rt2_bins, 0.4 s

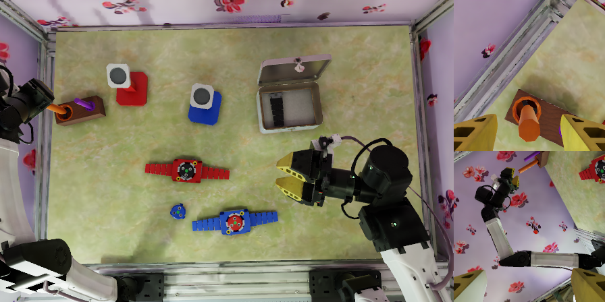R 311 -89 279, 19 95 -24, -50 -11 -86, 62. L 513 494 170, 45 30 -84, 61 -80 4, 45. Camera 307 20 862, 9 0 -100, -2 -100 0

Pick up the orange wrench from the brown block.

0 128 128 128 128 128 128 86 128 124 116 129 131 137 132
